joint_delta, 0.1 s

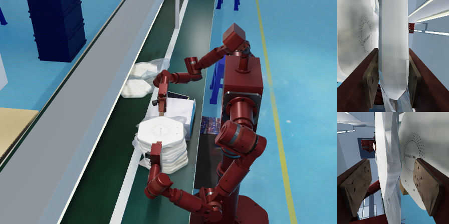R joints -50 67 45 -96 103 57 33, 376 -5 214, -6 97 -25, 4 -25 -97, 40. L joints 63 81 -97 -96 -99 93 -35, 348 242 204, 6 -100 0, 1 0 100, 20. Camera 122 1552 1300, 11 -82 -56, -99 -14 0

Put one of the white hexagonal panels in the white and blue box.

R433502531485535453447506 L496497500476501489478480
